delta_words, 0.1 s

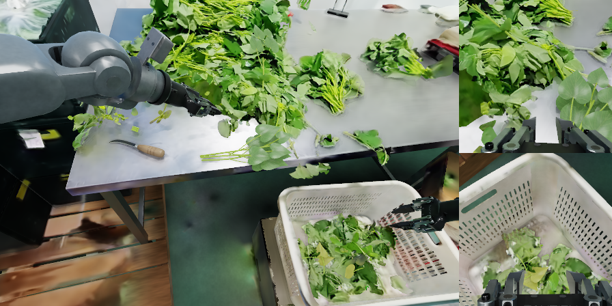R 539 610 261, -36 91 21, 52 1 86, 50. L -9 389 454, 63 64 44, 58 -1 -82, 24. Camera 556, 5 78 62, 100 -7 0

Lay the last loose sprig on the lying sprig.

R left 7 up 32 near 2 tipaway 0 open 1 L right 22 up 10 away 23 ccw 6 tipright 1 open 1
